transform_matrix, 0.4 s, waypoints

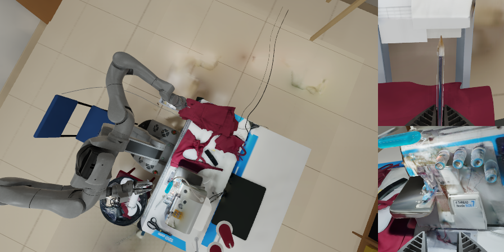R 206 -168 184, 80 32 -50, 23 -94 -24, 33. L 170 504 11, 23 17 -96, 2 98 18, 5. Camera 310 282 1206, -3 6 -100, 91 42 0
right matrix: 0.553 0.226 0.802 0.206 -0.082 -0.943 0.322 -0.168 0.829 -0.244 -0.503 0.184; gripper: 0.033
left matrix: -0.972 0.015 0.234 0.170 0.056 0.984 0.168 0.504 -0.228 0.177 -0.957 0.011; gripper: 0.005

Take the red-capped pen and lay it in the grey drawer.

right gripper: 0.034
left matrix: -0.990 0.063 0.128 0.177 0.099 0.952 0.291 0.521 -0.104 0.301 -0.948 -0.042; gripper: 0.002
